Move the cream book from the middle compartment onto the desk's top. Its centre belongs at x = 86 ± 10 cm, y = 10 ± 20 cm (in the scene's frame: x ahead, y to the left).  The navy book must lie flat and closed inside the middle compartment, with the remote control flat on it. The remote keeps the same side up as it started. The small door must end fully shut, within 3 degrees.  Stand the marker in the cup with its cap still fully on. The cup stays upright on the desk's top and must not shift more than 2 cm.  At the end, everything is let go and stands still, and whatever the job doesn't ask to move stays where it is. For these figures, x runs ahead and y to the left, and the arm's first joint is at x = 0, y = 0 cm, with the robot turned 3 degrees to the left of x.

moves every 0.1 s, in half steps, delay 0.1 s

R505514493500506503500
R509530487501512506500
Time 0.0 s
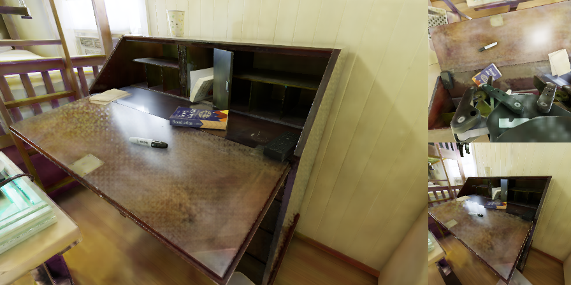C529 R441485417503600497427504568090e354414335

R518562471501526513493
R526588460503538520493
R536618449504550525487
R542636444506558529493
R546648442506564529487
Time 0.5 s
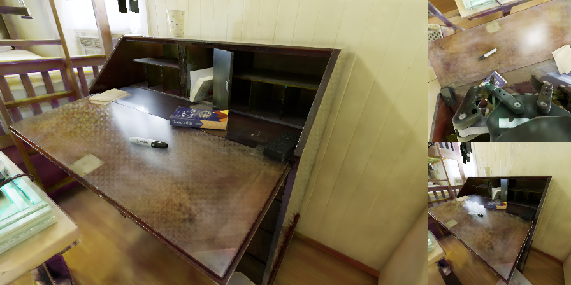C529 R445498409492600496440498580079e358414338

R546650442505568531494
R546650442505568531488
R547650443504568530493
R547650443504568530486
R550650442503568531491
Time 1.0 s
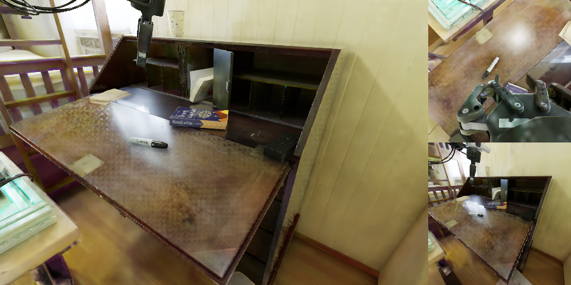C529 R453526396472596507478487597063e372415347

R550644447502564528489
R553638449500562527495
R555622460501552523494
R557610467501544520500
R555592478500532514500
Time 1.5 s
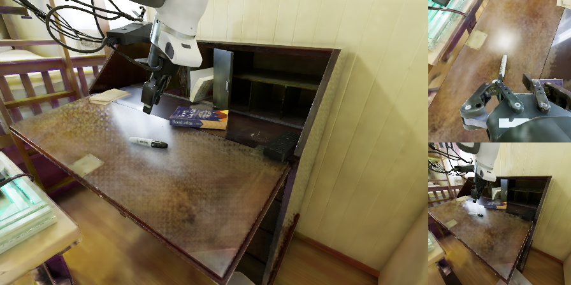C529 R459552385459589521519485597049e390421357

R551580482500524510500
R543558491501516506500
R535540495503512502500
R526520501504506501500
R519508504
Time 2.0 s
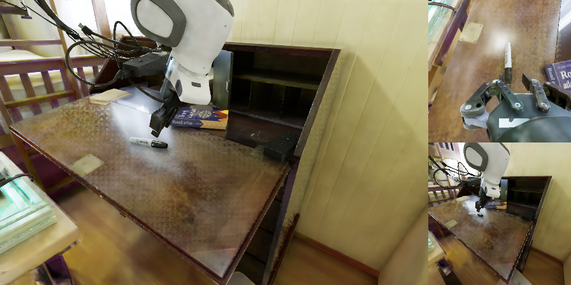C529 R464565381456586526533489594048e403429362

R515500506
R513496506
R511496505
R508498506
R505498503
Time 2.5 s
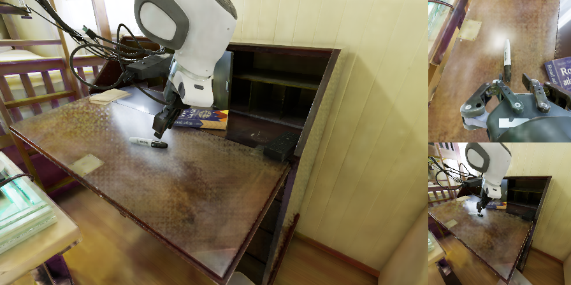C529 R466566381457586527534488593048e404430362

hold
hold
hold
hold
hold
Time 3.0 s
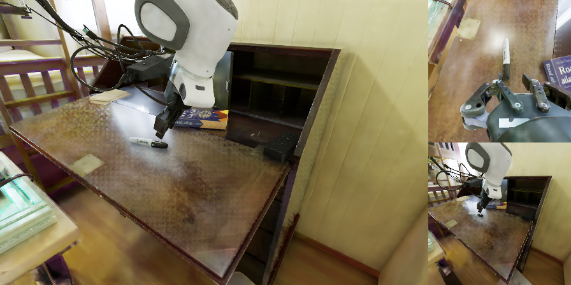C529 R467566381457586528534486593048e405430362

hold
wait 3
R490518503
R478534507
R469552510
R461566510
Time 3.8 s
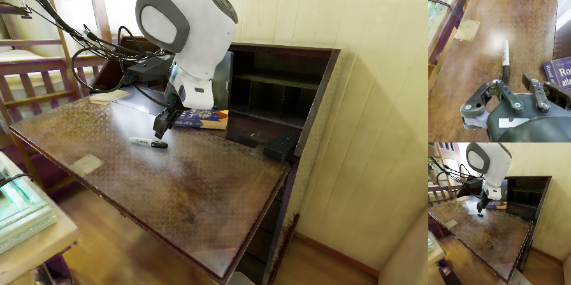C529 R465567382456585529534486593048e405431363

R469562505498502496492
R477552501496502495492
R490538498497502493489
R497530498497500493500
R500520497497500493500
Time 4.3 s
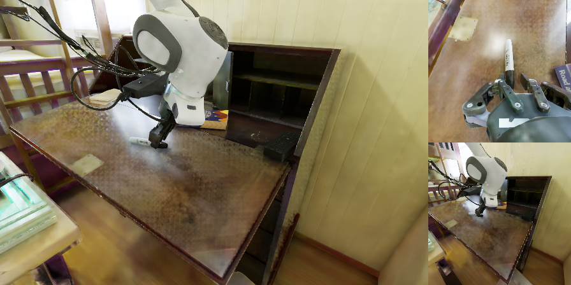C529 R461576384455584529535487593038e408434365

R500514497497500493500
R501510496499502494500
R501508496499502494500
R501508496497500493464
R501508496497500493464
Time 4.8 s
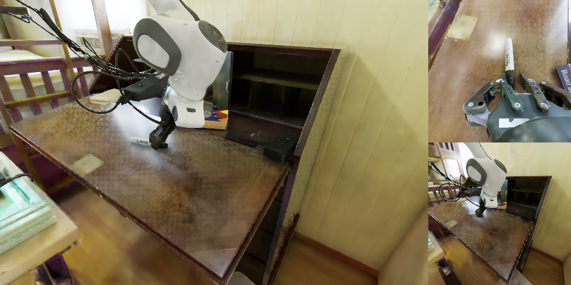C529 R461578384455584529535486593035e408434365

R498508496498500496467
R495504497500500497477
R496502499500500497480
R496502499498500499480
R496502499498500499480
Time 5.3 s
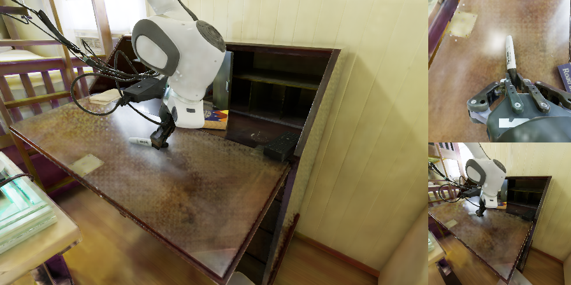C529 R461578384457585529535486593020e408434365

R496502499
R496502499
R496502499
R496502499
R496502499
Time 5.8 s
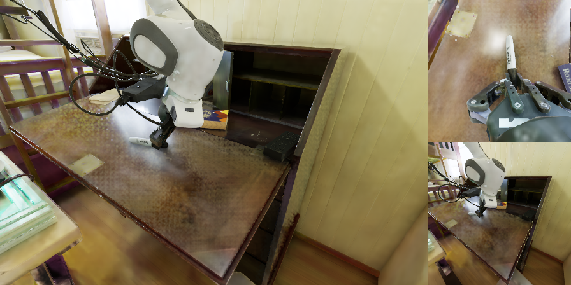C529 R461578384457586529535486593020e407433365

R496502499
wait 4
R498482506501496496490
R498462513504492491490
R499418529508484481490
R500376542511478474490
R501332562516472463490
R498304572518468457490
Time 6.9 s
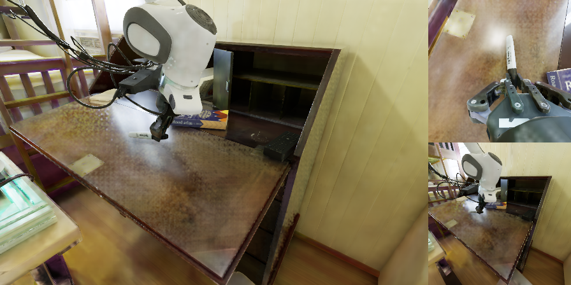C529 R461571389463588529526480594020e401429363

R491296596521464453490
R486300614520462451490
R482314629520462451490
R483324635518462449490
R487332637517462451490
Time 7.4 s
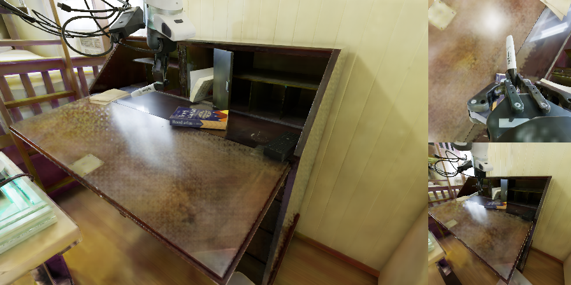C529 R460538412483592535497464593020e377416352

R492336636517464451490
R498336635517464451490
R504334637517462451490
R509332641516462450490
R512330646516462450490
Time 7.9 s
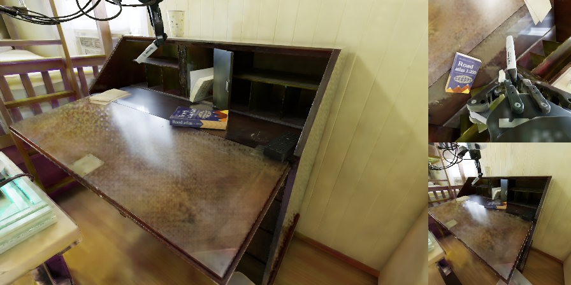C529 R456509442503589546464458583020e365414346

R513332648516462450490
R513332651516462450490
R517334654516462450490
R520336656515462452490
R524338661515464452490
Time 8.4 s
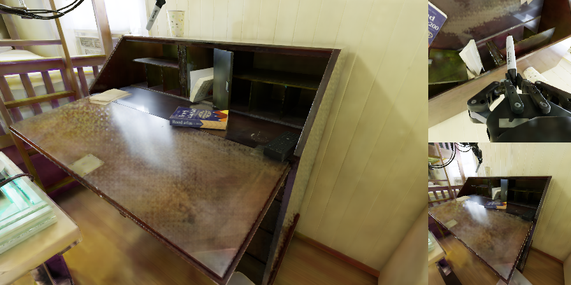C529 R454479470517578560433464565020e363414347

R528340666514464449490
R527356670513466450490
R526374675513466453490
R527408678513470458490
R528438679510474461490
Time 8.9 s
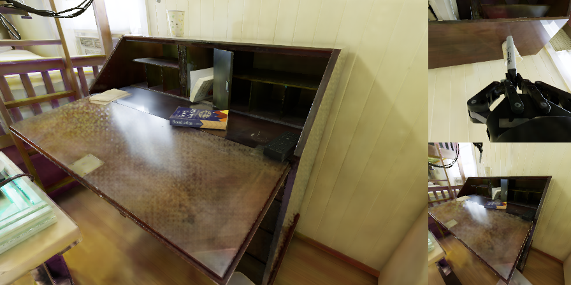C529 R452454499523564573413481545020e368415358

R529470674509478467490
R528490669506482470490
R531498647506484475490
R531496627505488479490
R531488595504490483490
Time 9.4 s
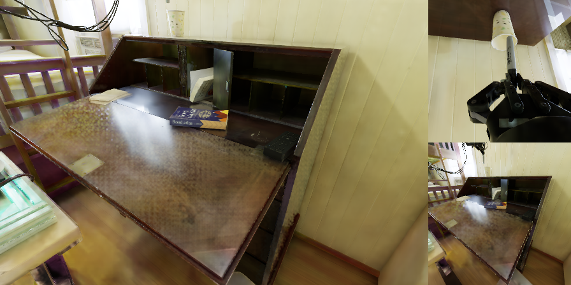C529 R450453528523556579406494532020e376422377

R531482571505494486490
R528476544502496490490
R526474526501498491490
R524474514500498493490
R523476509499498494490
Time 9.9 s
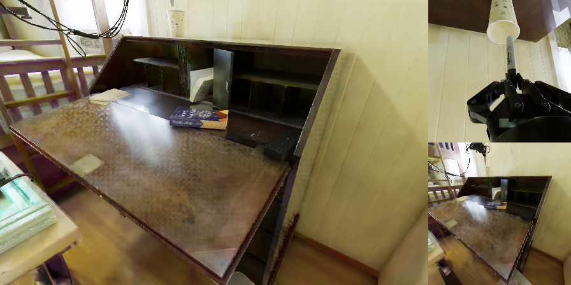C529 R452454537523553581404497529020e380428385

R521480508499498494490
R520482507497498493490
R519486504
R516490502
R510494500
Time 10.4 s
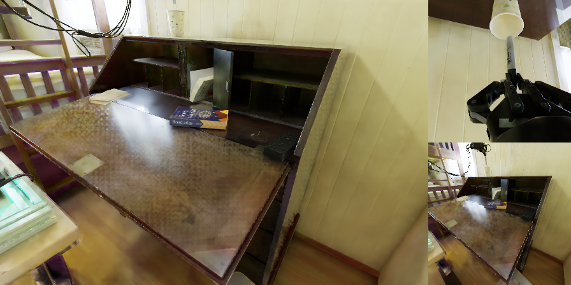C529 R453451539525552582404500529020e381429386

R504498498
hold
R496502499
R496502499
R497502498
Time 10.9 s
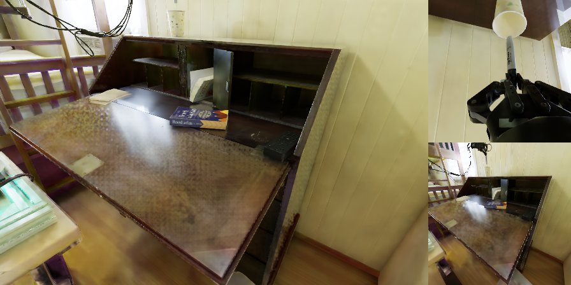C529 R455451539524553581404500529020e382430387

R497500498
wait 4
R497522500
R497542500
R499572502
R503592502
R509600501
R510602500506502502490
R508586499507502500490
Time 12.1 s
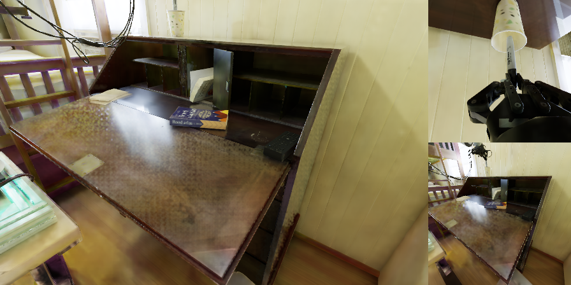C529 R454465540523555580404500528020e383431388

R508570496506502499490
R506552495506502499490
R505540493506502499490
R505532493506504499490
R506528495504504501490
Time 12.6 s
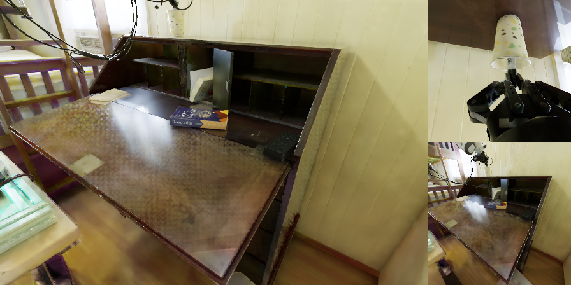C529 R455478540523555580404500527020e385433390

R506518495504504501490
R506510495506504499490
R506504495506504499490
R506502495506504499490
R506502495504504501523
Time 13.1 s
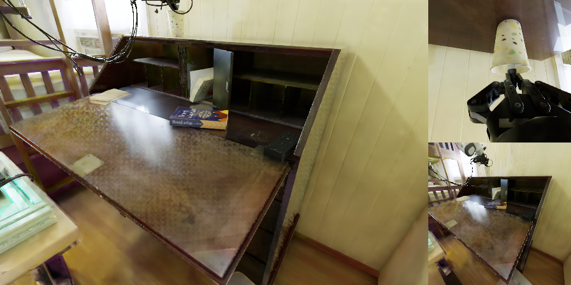C529 R454480540523555580404500527020e386434390

R506502495504504501523
R503502495504502501523
R502502497503500500514
R501502496502500501505
hold
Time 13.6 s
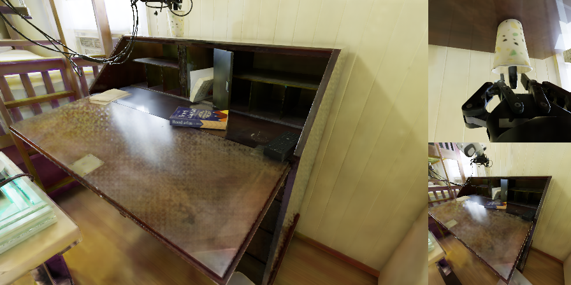C529 R455481540524553581404500529043e386433390

hold
hold
hold
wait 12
R494488481
R488476462
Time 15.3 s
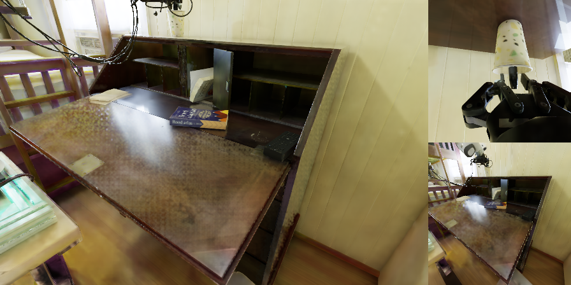C529 R455481539524553581404499529043e385433389

R481458426
R474448394497502500500
R479466356490504503505
R483490326483506507505
R489522297475508512511
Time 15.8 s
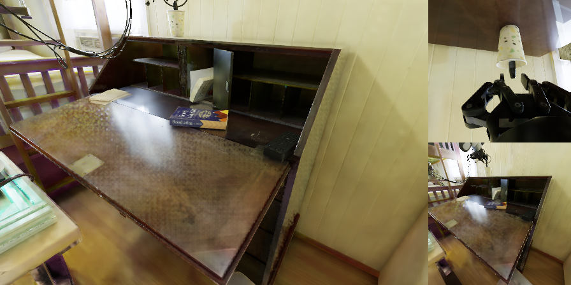C529 R454473525525553581405499530046e380425378

R494540278470510515507
R497550268467512516512
R499550265467512519507
R498548266469514520512
R500546268469514520506
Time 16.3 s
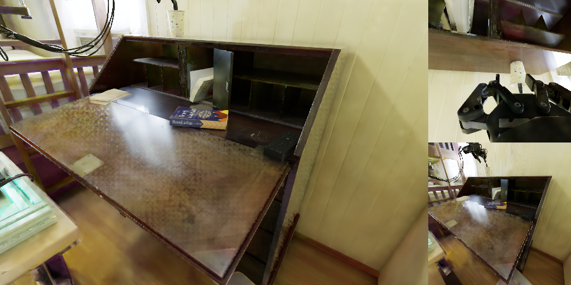C529 R455481487524569569407496536062e366415357

R500544270469516517511
R501542273469516517506
R512544278469516517514
R524548285469518517509
R551556296469518517510
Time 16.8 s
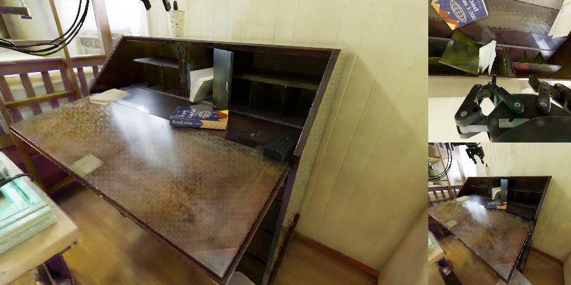C529 R457491444520583553410495543078e353414342

R573564309469518517500
R603574333470516515500
R627582350471514514500
R652592370474512513500
R673598382472510515500
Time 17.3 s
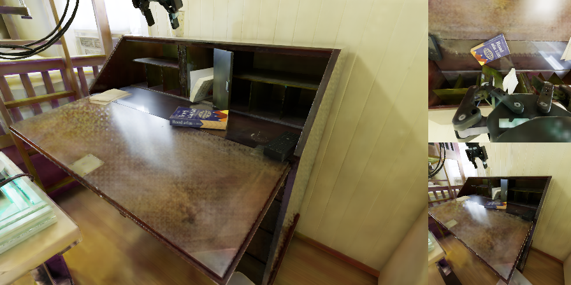C529 R469505409517592536416494553084e354414341

R689600391472508515500
R698602392471508514500
R701604392471508514500
R702606390471508514500
R701606387471508514500
